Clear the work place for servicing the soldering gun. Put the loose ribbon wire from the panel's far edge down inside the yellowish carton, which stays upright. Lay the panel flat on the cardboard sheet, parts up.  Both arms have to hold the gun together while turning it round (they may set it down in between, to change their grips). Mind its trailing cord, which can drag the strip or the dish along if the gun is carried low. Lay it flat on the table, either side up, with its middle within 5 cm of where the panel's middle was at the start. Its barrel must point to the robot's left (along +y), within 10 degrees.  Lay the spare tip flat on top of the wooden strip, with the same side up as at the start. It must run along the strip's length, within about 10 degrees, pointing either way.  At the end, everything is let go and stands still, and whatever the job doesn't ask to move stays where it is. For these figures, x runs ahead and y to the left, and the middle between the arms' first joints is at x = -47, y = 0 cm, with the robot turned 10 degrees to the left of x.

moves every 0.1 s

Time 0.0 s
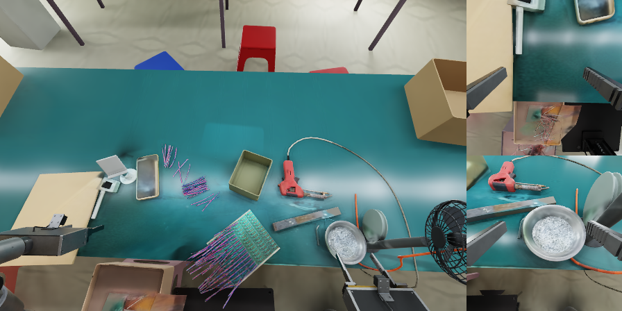C564 R586666248502563578600499498093e598644124 L384663270501595530600500497092e376648213

R500499500500500500460 L500499500500500500460
R499500499499500500460 L501498500500501500460
R499501499499500500460 L501499500500500500460
R499502499500499500460 L501500500499500500467
R499502498499499500460 L501500500499501500480
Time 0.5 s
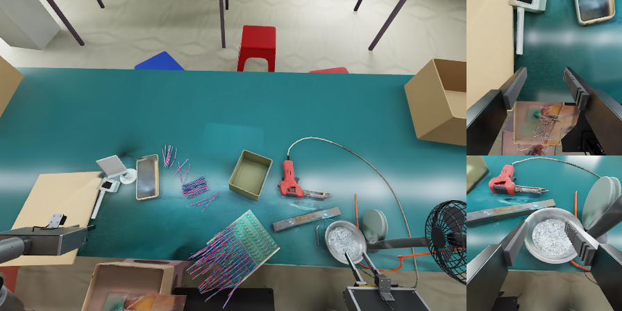C564 R587665249502562578600499498037e598644124 L384663270501595530600500497042e376648213

R499502498499500500473 L501499500500501500492
R499502499499500500486
R500501499500500500495
hold
hold
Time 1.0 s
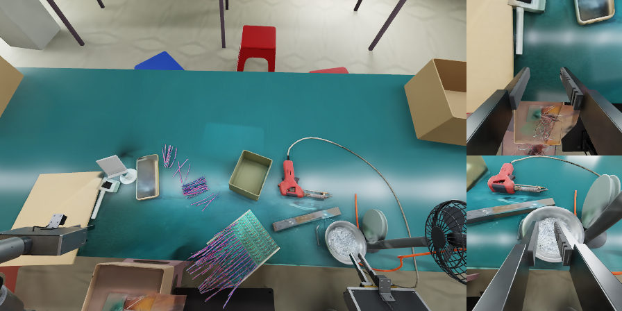C564 R587665248503562578600499497018e598644124 L384663270501595530600500497037e376647213

hold
hold
R498501500e501501502
R491505501499500502500e503503506
R484509502497500504500e504506512
R478513503496500504500e505509517
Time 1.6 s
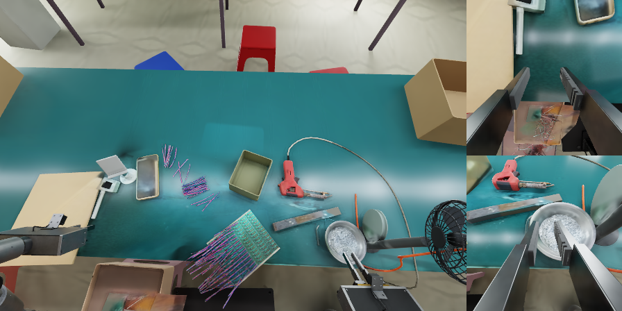C564 R582668249500564576600503497018e599646127 L384663270501595530600500497037e376647213

R473515503496500504500e506510519
R471517502496501504500e508509521
R472519501496502503500e509509525
R474519501496503502500e510509528
R479518501497504500500e511508531
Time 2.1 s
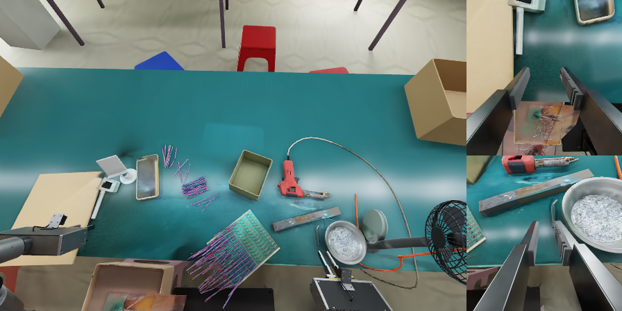C564 R567678250498570571599510492018e604651141 L384663270501595530600500497037e376647213

R485517501498504498500e513506531
R491516502500505497500e513504532
R497513503502507496500e513503531
R503510504503507495500e512501531
R507507506504506495500e512499529
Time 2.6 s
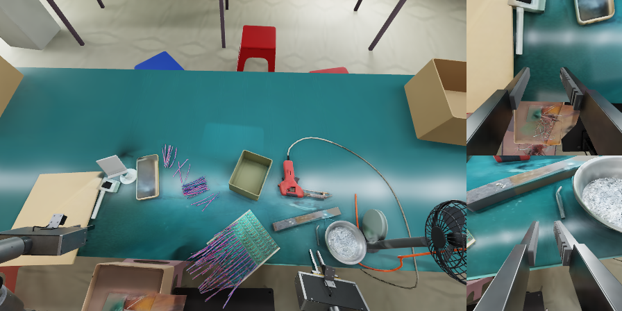C564 R564685251510569572598505481018e610653157 L384663270501595530600500497037e376647213

R510504506505506495500e512498526
R511501506506506496500e510497522
R510499506506505496500e508497518
R509499505504503497500e506498513
R505499504503502499500e504498507
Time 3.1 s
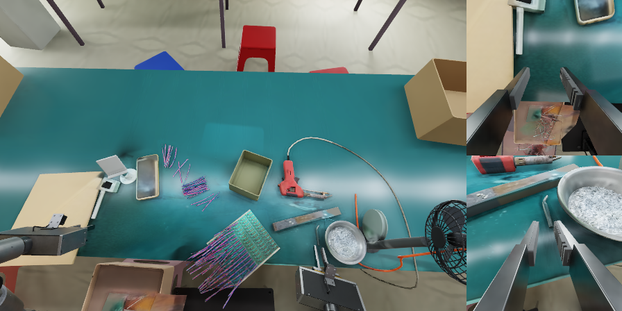C564 R569686253521562576596501473018e615652166 L384663270501595530600500497037e376647213

R502500502e502499503
hold
hold
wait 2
R501500501
R501501502
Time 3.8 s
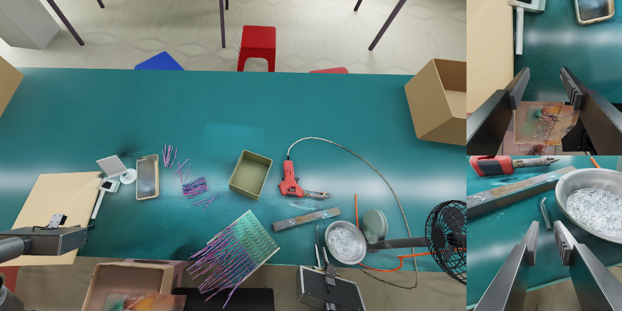C564 R569686254522561576596501472018e615652167 L384663270501595530600500497037e376647213

R501501503
R502501503499501500500
R502501503
R501500503
R501500503500501499500
